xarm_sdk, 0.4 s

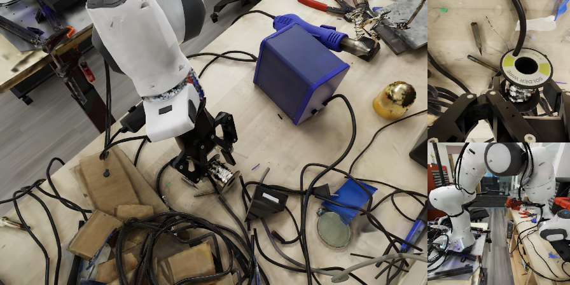R 702 -149 38, 51 1 -86, -1 100 0, 53. Camera 824 -305 555, -30 33 -89, 75 66 0
arm.set_servo_cartesian([702.2, -149.4, 38.3, 179.8, 30.7, -179.8])
arm.set_gripper_position(514)

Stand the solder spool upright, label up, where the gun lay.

arm.set_servo_cartesian([707.5, -149.6, 32.1, 179.8, 30.9, -179.8])
arm.set_gripper_position(517)
